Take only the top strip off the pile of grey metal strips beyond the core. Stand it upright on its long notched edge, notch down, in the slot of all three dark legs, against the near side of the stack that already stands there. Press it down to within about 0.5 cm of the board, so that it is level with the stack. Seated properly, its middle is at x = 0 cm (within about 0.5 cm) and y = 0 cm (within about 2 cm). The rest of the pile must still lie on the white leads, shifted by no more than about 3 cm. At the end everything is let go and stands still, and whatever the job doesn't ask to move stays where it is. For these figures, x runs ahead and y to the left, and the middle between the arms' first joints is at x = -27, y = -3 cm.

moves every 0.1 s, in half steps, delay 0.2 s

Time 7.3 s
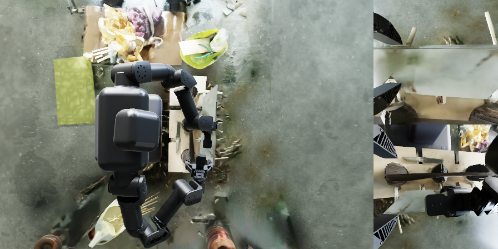C589 R527943207504590544600500492094e460872129 L547990249516599497402516506069e492891306

L510492510503500498489
L512494508502500496484
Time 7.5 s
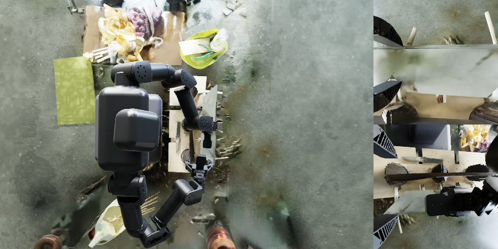C589 R527943207504590544600500492094e460872129 L547990249516599498401516506063e492890306

L511496507502500496488
L509498505500500497490
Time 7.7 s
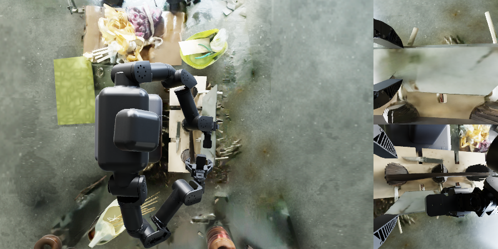C589 R527943207504590544600500492094e460872129 L547989250516599498401516506058e492890306

L508500507502500499491
L507500505502500499491
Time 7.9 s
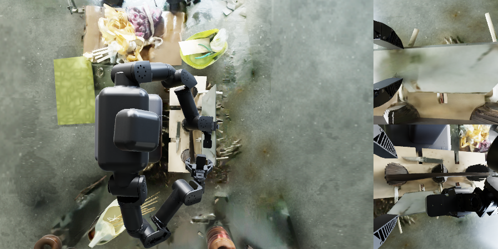C589 R527943207504590544600500492094e460872129 L548989250516599498402517506055e493890306

L507498505
L509496518
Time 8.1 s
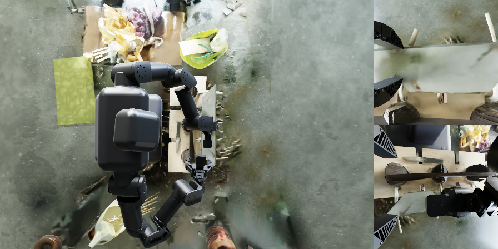C589 R527943207504590544600500492094e460872129 L548989250516599498402516506055e493890306

L509494531
L510494535
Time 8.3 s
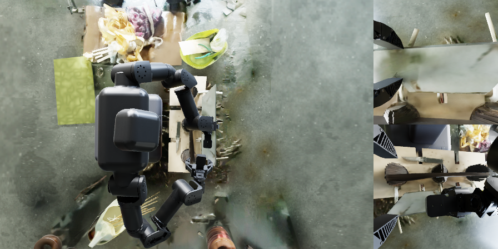C589 R527943207504590544600500492094e460872129 L548989250516599498402516506055e493890307

L509496531500504497490
L510496528500506497490
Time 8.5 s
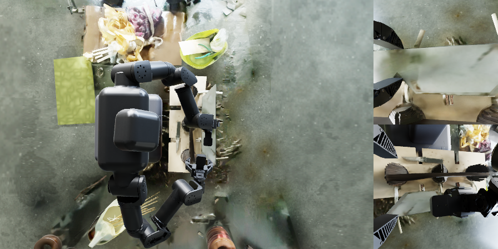C589 R527943207504590544600500492094e460872129 L548989254517599499402517506055e493890310

L509496531502506499490
L509498531
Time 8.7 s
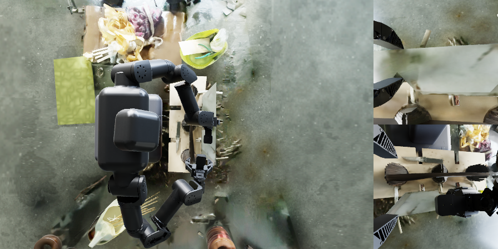C589 R527943207504590544600500492094e460872129 L549989257517599499402517507055e493889313

L511498530
L507498518500500500521
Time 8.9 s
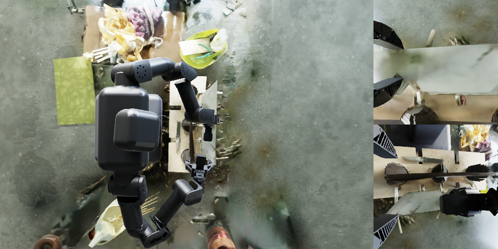C589 R527943207504590544600500492094e460872129 L549989260517599499402517509055e493889315

L505498509502500499521
L500500487497498500536
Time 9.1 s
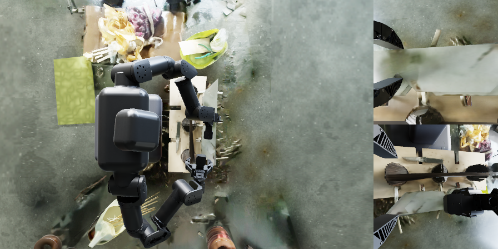C589 R527943207504590544600500492094e460872129 L550989262517599499402517510056e493889317

L495502471494498499526
L488506463494498499517
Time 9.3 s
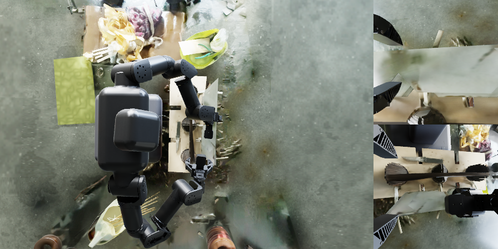C589 R527943207504590544600500492094e460872129 L550989263517598499402517509073e492889317

L488508469496498501507
L490508475e503500482
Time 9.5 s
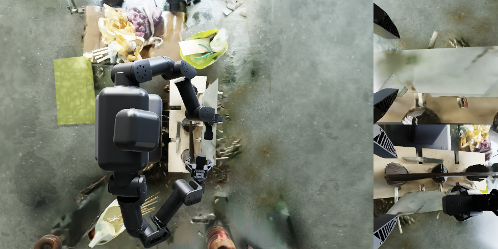C589 R527943207504590544600500492094e460872129 L550989259518598497402518508090e492889316

L495506481498498501500
L500502487
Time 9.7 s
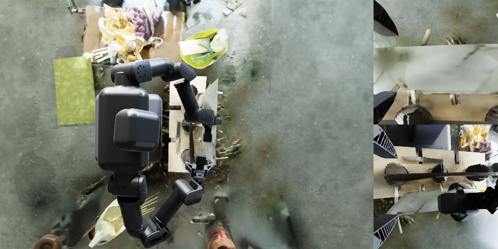C589 R527943207504590544600500492094e460872129 L548990256517598496402518507095e492890314

L500502490
L498504488497500500500
